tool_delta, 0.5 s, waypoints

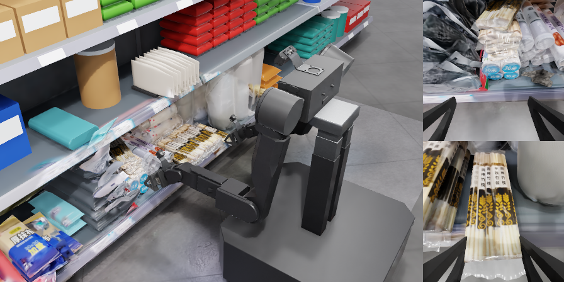R 95 1303 1931, -64 61 46, 59 0 81, 68. L -228 1157 1423, -72 54 44, 58 13 80, 99. Base. Camera 1325, 0 56 83, 100 0 0

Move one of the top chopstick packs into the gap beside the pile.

R503491502501500500459 L500500500500500500499
